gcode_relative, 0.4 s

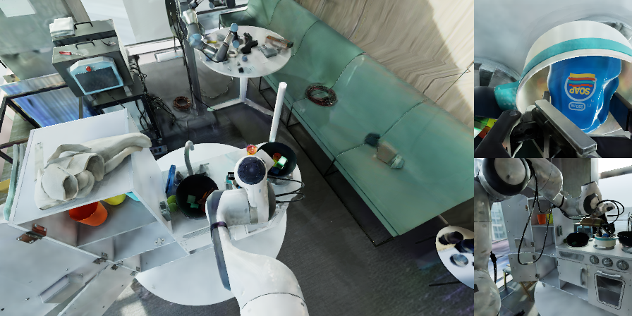R 683 -197 526, 40 -16 -90, 38 93 0, 65. Camera 298 -18 1284, 53 -19 -82, -33 -94 0

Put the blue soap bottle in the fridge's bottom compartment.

G91 G1 X2.6 Y-0.5 Z68.9 A0.0 B0.0 C0.0 S24.4
